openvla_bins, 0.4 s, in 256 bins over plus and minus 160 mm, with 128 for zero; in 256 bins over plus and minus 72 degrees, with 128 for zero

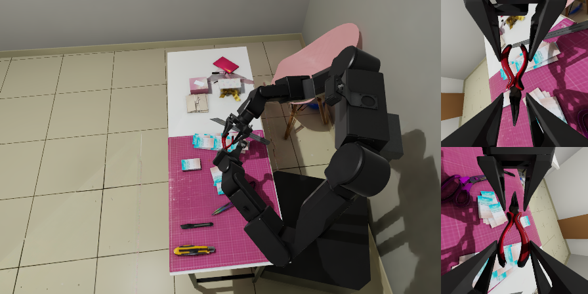R 35 -35 1300, -59 77 24, -79 -49 -37, 55. L 10 32 1262, -21 -34 92, 78 50 37, 38. Camera 1223, 0 -53 -85

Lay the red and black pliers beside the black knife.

128 128 128 128 128 128 52 128 128 128 128 128 128 0
